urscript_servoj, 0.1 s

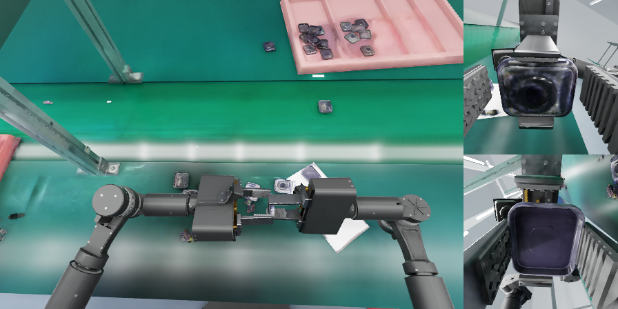R joints -81 96 94 -73 83 93 16, 478 -28 147, 0 100 0, -40 0 -92, 40. L joints -100 -99 111 -85 -82 68 57, 479 -11 152, 0 -100 1, -91 0 42, 59. Camera 367 45 636, 43 3 -90, 2 -100 -2
servoj([-1.4099, 1.6755, 1.6486, -1.2755, 1.4458, 1.6145, 0.2728]) # right
rq_move(126) # right
servoj([-1.7411, -1.7354, 1.9391, -1.4908, -1.4325, 1.1923, 0.9971]) # left
rq_move(67) # left

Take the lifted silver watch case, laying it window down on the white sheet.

servoj([-1.4088, 1.6516, 1.6619, -1.2796, 1.4596, 1.6342, 0.2729]) # right
rq_move(176) # right
servoj([-1.7382, -1.7063, 1.9254, -1.5096, -1.4411, 1.2122, 0.9806]) # left
rq_move(70) # left
